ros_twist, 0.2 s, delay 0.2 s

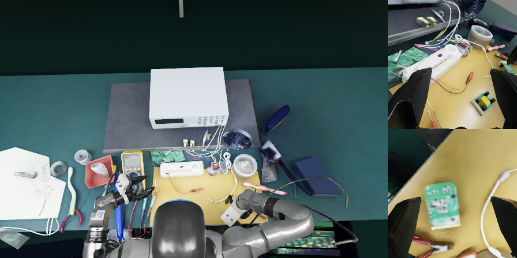R 132 -188 69, -11 15 -98, 72 69 3, 68. L 231 142 172, 48 -84 -25, -76 -54 35, 59. Camera 22 -18 1067, 43 -2 -90, -4 -100 0

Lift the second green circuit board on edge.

right_twist: {linear: {x: -0.005, y: -0.021, z: -0.003}, angular: {x: -0.02, y: 0.00, z: 0.09}}
right_gripper: {position: 0.068}
left_twist: {linear: {x: 0.000, y: 0.000, z: 0.000}, angular: {x: 0.00, y: 0.00, z: 0.00}}
left_gripper: {position: 0.060}
